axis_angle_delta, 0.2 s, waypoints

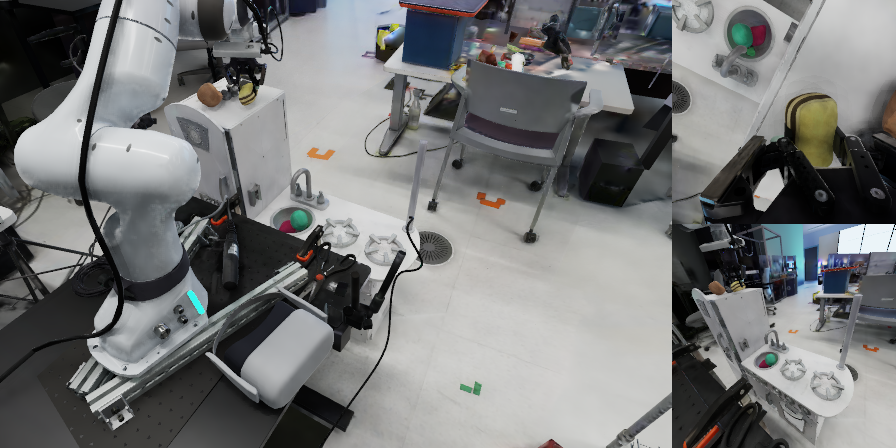R 671 352 417, -2 0 -100, -51 86 1, 41. Camera -253 -527 984, 63 38 -67, 51 -86 0

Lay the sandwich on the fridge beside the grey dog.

position: 0.2 0.7 0.0; rotation: -0.11 -0.87 -0.48 1.4; gripper: 0.2
